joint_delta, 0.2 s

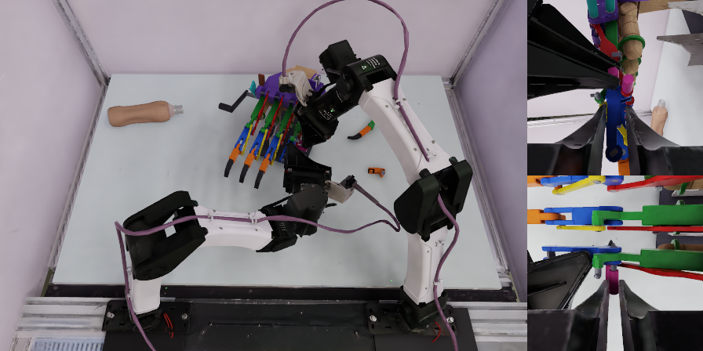R joints 25 116 124 -77 -32 -35, 354 -61 225, 6 60 -80, 92 -35 -20, 9. L joints -66 109 62 40 -60 85, 328 -32 214, 99 -11 -6, -6 2 -100, 18. Camera -174 18 958, 51 2 -86, 2 -100 -1

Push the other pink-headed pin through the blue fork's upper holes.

R501499492509500500491 L500500500500500500499
